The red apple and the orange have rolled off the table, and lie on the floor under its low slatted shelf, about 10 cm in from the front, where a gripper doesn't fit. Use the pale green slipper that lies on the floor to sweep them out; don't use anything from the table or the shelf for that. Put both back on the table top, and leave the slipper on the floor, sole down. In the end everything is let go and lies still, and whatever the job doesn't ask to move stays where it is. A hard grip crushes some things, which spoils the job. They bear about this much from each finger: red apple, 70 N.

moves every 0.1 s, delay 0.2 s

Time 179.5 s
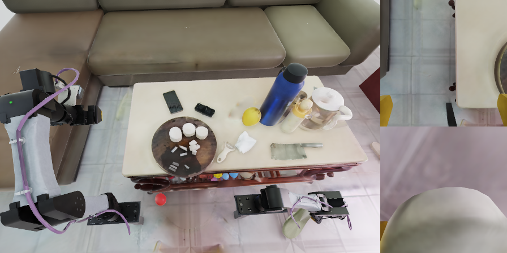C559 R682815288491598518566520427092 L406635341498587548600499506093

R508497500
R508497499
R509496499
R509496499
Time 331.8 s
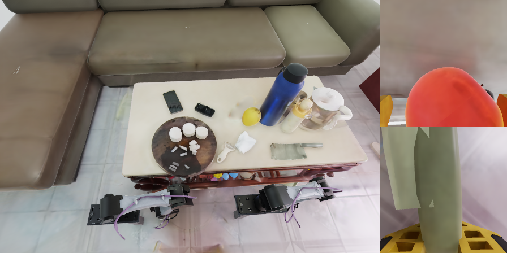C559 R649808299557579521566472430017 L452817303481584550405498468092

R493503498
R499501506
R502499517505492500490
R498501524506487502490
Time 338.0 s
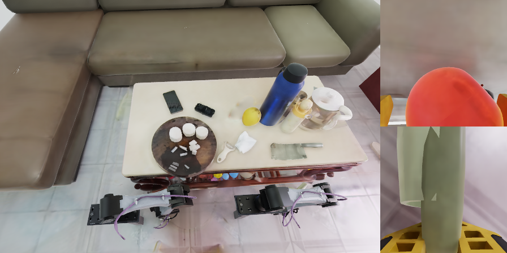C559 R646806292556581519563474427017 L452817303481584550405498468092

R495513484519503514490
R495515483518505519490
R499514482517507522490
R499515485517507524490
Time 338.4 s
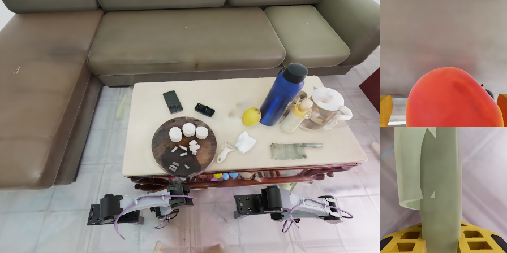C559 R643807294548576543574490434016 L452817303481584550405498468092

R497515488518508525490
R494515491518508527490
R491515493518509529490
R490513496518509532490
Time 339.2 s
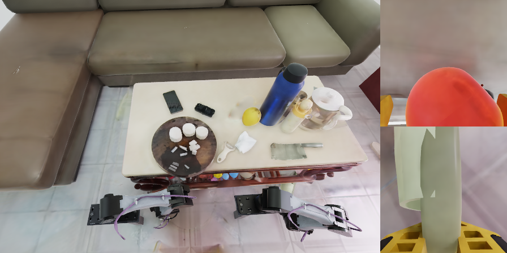C559 R650810297524567570581526448016 L452817303481584550405498468092

R486515532519512545490
R482513533515513543490
R483512526511514540490
R481512511506516537490
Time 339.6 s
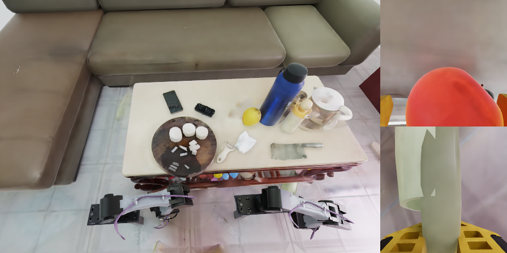C559 R657812306512558580579543457016 L452817303481584550405498468092

R484513500503516532490
R484514491500515529490
R486515486498514526490
R487516484497514524490
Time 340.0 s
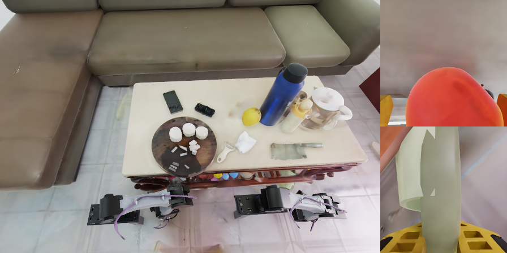C559 R656812316505552585573556461016 L452817303481584550405498468092

R487516484496513524490
R487515484496513523490
R487516483496513523490
R486515485496512522490
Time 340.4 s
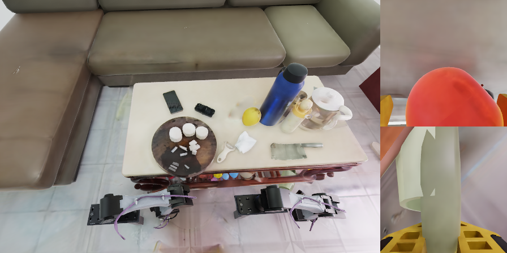C559 R656811316505551586571558461016 L452817303481584550405498468092

R486515486495510520490
R485513488495508518490
R487512493495506515490
R489510496495504511490
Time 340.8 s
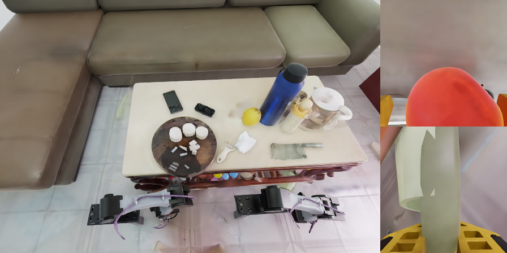C559 R656812314506551586564564458016 L452817303481584550405498468092

R493508496495502507490
R496507497495501504490
R496506497496500502490
R497505498496500501490
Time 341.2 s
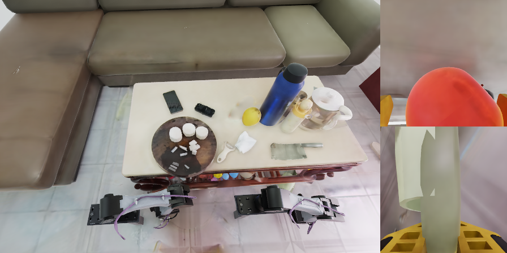C559 R654814313504552585556569454016 L452817303481584550405498468092

R497505498496499501490
R497505498496499501490
R497505498497499501490
R497504498497499501490
R497504498497499500490
R497504498
R498504498
R498504498
R498504498
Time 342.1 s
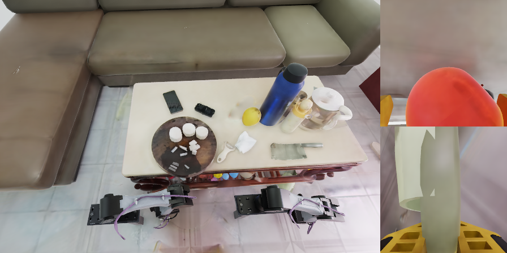C559 R653814313504553585554570454016 L452817303481584550405498468092

R498503498
R498503498
R498503498
R498503498
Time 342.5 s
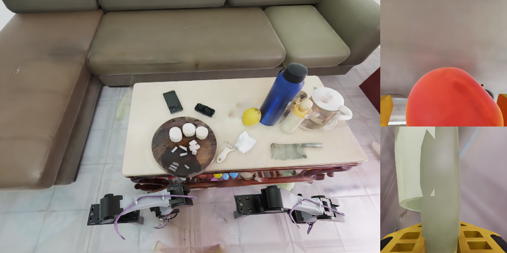C559 R653814313504553585555570454016 L452817303481584550405498468092

R498503498
R498503498
R498503498
R498503498
R498503499
R501502503498501500490
R504501507499501499490
R508501510498503497490
R511501515497504496490
R514501519497506495490
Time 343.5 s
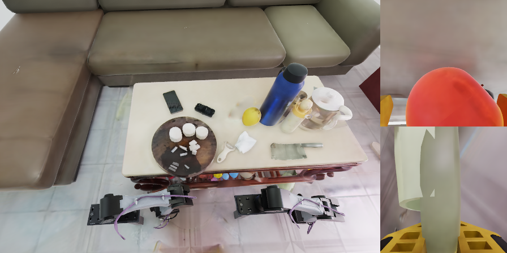C559 R653814313504553585554570454016 L452817303481584550405498468092

R517501520497507494490
R519501516498510494490
R521501512497512494490
R523501508497514494490
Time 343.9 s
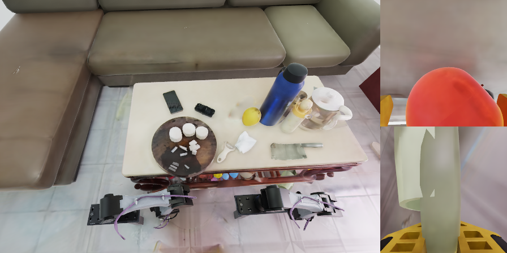C559 R653814318507553584552570451016 L452817303481584550405498468092

R523501507496515494490
R524501507495516493490
R525502506494516491490
R526502504493517491490
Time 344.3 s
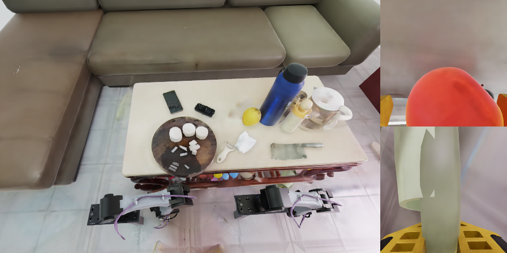C559 R653814321514554583545571446016 L452817303481584550405498468092

R527502503493518491490
R528502500493517493490
R530502497494517494490
R526502493494515495490
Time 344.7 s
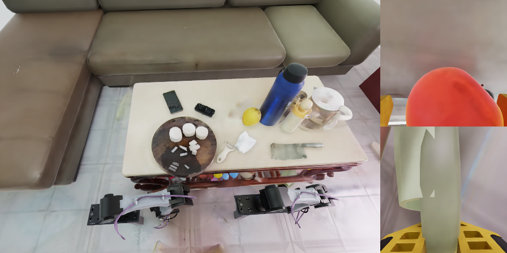C559 R655813324522555581543569441016 L452817303481584550405498468092

R521503491495512496490
R518503490496511497490
R516503489496510497490
R515503489496509497490
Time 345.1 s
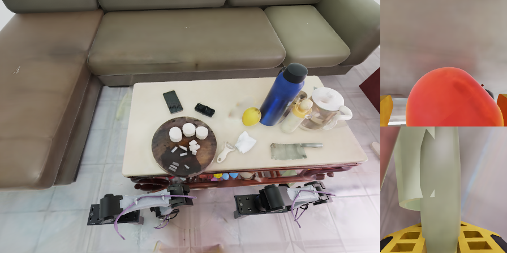C559 R658813327528557578542566437016 L452817303481584550405498468092

R514504489496509497490
R514504490497509497490
R514503490497509497490
R514503490497508498490
R514503490497508498490
